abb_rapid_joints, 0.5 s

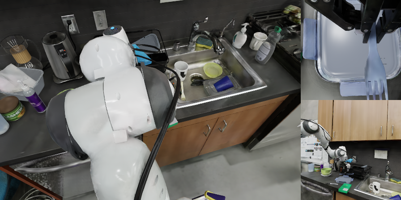R joints 11 24 -22 -109 -1 135 -112, 635 -128 205, 4 -18 -98, 97 25 -1, 15. Camera 0 19 927, 57 -21 -79, -34 -94 1
MoveAbsJ [11.3,24.0,-21.6,-108.5,-0.9,135.4,-112.5], vmax, fine, tool0;
g_MoveTo 14.5;

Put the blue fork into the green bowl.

MoveAbsJ [11.5,23.0,-21.7,-109.5,-1.0,135.8,-112.3], vmax, fine, tool0;
g_MoveTo 0.0;
